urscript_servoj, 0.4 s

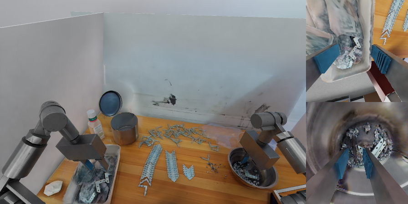R joints 149 -78 68 48 25 -104 -90, 441 -458 34, 0 0 -100, -99 -14 0, 28. L joints -124 -90 121 -104 -37 121 -43, 375 218 130, -3 -25 -97, -12 -96 25, 63. Torso joints 111. Base. Camera 53 0 691, 81 -1 -59, 0 -100 1
servoj([2.6064, -1.3670, 1.1873, 0.8464, 0.4434, -1.8126, -1.5664]) # right
rq_move(160) # right
servoj([-2.1621, -1.5624, 2.1151, -1.8089, -0.6441, 2.1192, -0.7551]) # left
rq_move(38) # left
set_torso([0.111])
set_base([0.000, 0.000, 0.0000])

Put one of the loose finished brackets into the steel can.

servoj([2.7476, -1.3201, 1.1372, 0.9735, 0.5613, -2.0234, -1.4957]) # right
rq_move(157) # right
set_base([0.000, 0.000, -0.0005])
